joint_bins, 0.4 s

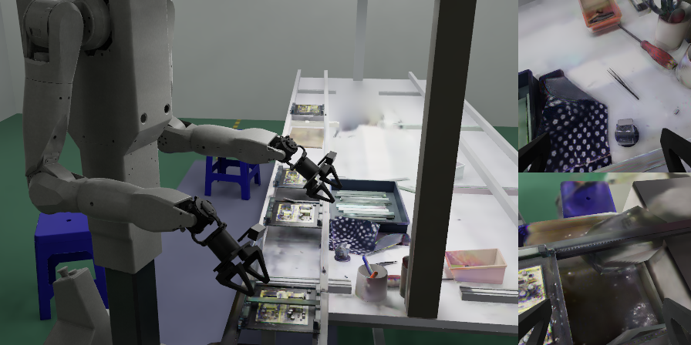R joints 6 -10 -1 97 -1 -41 0, 592 -305 222, 77 -9 -64, 1 -99 15, 89. L joints -6 9 1 -97 -1 40 -1, 592 302 224, 78 12 -62, 1 -98 -18, 89. Torso joints -65. Base. Head 0 51. Camera 1067 -1369 921, -38 86 -34, 91 40 0

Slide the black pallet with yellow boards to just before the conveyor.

128 128 128 128 128 128 128 253 128 128 128 128 128 128 128 254 128 144 124 124 128 128
